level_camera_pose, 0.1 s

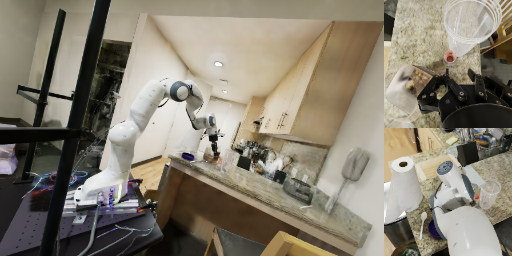R 282 231 1010, 43 89 -13, -33 2 -94, 59. Camera 344, 3 8 100, 95 -30 0
R570558502543589487467502406059

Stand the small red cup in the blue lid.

R575558504539591484458502409058
